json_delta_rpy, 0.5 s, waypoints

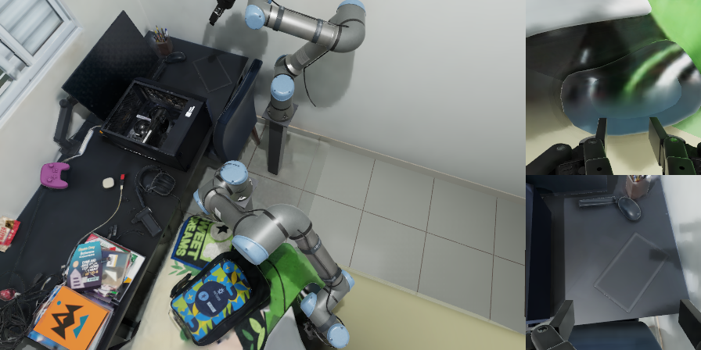R 377 -318 627, 50 -1 -87, 0 -100 1, 87. L -612 627 130, 6 -9 -99, 53 -84 11, 38. Camera -317 621 1548, 16 -33 -93, -90 -44 0

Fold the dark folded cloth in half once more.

{"left": {"position": {"x": -38.3, "y": 58.2, "z": -71.2}, "rotation": {"roll": -0.1, "pitch": 0.0, "yaw": 0.0}, "grip": 0.43}}
